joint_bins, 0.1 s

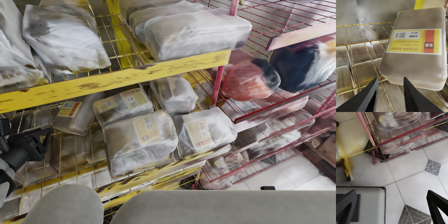R joints 59 67 5 -127 45 7 19, 236 -281 -216, 62 0 -79, 1 -100 0, 89. L joints 48 25 64 -135 49 29 -38, 375 452 84, 97 -8 -24, -6 -99 12, 31. Torso joints 644. Base. Camera 64 61 505, 69 0 -73, 0 -100 0

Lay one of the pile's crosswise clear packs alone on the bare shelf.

128 128 128 128 128 128 128 252 128 128 127 130 132 133 125 187 128 128 128 128
